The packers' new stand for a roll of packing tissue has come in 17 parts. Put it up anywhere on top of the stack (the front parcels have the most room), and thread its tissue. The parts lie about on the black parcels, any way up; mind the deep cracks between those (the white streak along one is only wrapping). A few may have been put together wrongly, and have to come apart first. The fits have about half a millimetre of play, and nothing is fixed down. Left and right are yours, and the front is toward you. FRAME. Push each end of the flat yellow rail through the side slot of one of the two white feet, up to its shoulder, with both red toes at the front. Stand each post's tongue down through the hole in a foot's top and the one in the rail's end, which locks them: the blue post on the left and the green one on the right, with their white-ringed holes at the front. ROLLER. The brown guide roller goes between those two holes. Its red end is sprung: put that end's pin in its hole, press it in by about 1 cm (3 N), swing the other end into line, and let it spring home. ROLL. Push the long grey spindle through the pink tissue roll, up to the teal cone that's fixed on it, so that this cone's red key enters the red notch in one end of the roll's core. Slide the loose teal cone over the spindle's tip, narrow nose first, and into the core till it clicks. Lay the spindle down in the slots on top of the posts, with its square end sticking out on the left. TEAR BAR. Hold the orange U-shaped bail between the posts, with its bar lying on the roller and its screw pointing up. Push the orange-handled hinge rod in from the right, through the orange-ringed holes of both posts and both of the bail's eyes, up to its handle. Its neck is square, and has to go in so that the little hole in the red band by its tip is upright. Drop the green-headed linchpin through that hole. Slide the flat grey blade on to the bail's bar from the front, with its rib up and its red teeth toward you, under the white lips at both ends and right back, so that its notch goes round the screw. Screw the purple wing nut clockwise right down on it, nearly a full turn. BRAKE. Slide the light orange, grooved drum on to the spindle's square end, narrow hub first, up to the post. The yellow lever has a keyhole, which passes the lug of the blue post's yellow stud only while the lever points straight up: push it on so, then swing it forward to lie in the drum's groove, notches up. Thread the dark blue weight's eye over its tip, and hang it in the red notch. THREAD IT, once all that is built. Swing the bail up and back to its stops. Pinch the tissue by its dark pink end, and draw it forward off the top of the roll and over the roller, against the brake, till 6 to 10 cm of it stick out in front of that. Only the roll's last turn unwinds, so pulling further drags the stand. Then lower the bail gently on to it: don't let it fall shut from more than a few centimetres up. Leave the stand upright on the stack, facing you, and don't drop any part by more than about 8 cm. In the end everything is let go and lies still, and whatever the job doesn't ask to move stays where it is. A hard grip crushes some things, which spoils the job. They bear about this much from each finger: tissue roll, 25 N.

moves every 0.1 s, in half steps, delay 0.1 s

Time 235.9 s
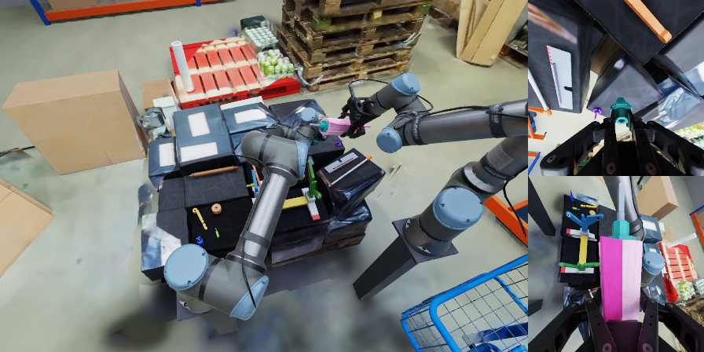C553 R574686453454584530484459590069 L572760515531587539421501561025

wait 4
L496496499
L482492499497494497490
L459482497491488493490
L433472493487480488490
L415462486482476484490
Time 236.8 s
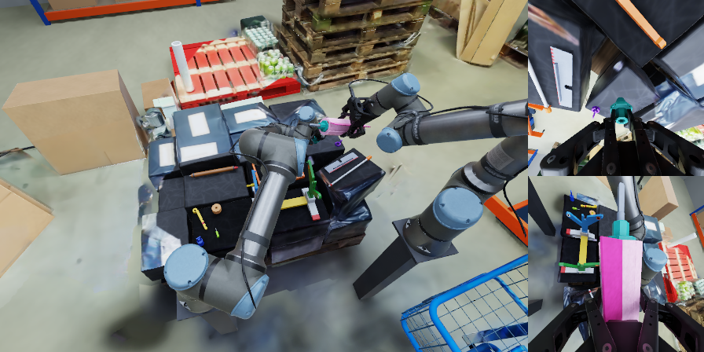C553 R574686453454584530484459590069 L568758515531587537418505557025

L401456476478470481490
L387450466474464480490
L379446451473460478490
L373440437471458477490
L373438422470456475490
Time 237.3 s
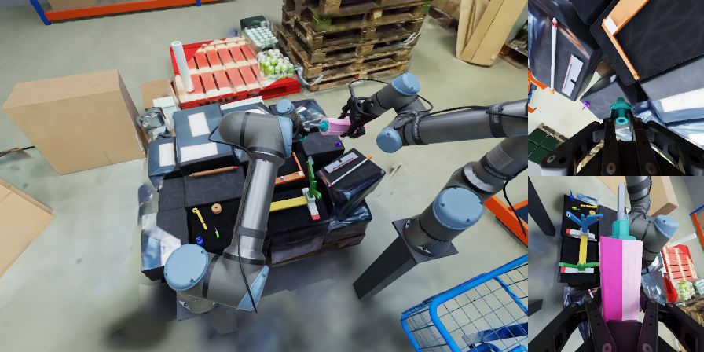C553 R574686453454584530484459590069 L544748507536589529409527531025

L377438407470454475490
L383438394468454472490
L392438384470454475490
L402444378470456475490
L417448376472458475490
